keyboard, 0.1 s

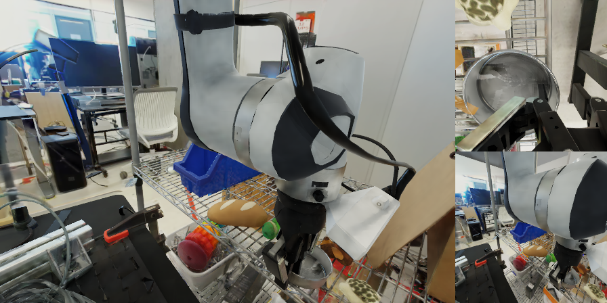R 115 325 281, -1 100 0, -73 0 -68, 34. Camera 352, 1 35 94, 100 -4 0

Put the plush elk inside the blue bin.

> r2 x1
